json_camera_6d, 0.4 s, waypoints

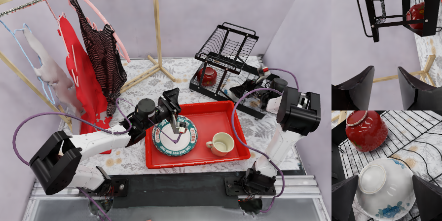R 376 -123 973, -58 -57 59, 80 -24 55, 89. L 46 -64 759, 80 -44 42, -14 54 83, 39. Camera 850, -3 -52 -86
{"right": {"position": [0.376, -0.123, 0.973], "rotation": [0.164, -0.788, -0.594, 0.801, -0.245, 0.546], "gripper": 0.089}, "left": {"position": [0.046, -0.064, 0.759], "rotation": [0.591, 0.716, -0.371, -0.135, 0.542, 0.830], "gripper": 0.039}}

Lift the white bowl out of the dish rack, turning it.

{"right": {"position": [0.400, -0.103, 0.962], "rotation": [0.283, -0.826, -0.488, 0.797, -0.081, 0.599], "gripper": 0.084}, "left": {"position": [0.046, -0.064, 0.759], "rotation": [0.591, 0.716, -0.372, -0.135, 0.542, 0.830], "gripper": 0.040}}
